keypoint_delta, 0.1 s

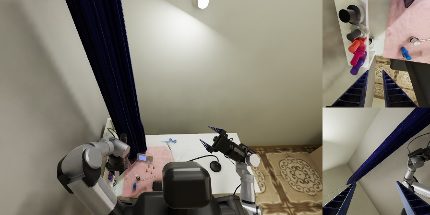R 238 747 490, -83 -38 40, -55 60 -58, 84. L -281 994 361, -17 98 -10, 98 18 7, 30. Camera 1184, -1 73 68, 100 1 0

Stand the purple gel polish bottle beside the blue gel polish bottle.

R500500500502498503497503497 L488479497495502499487497508
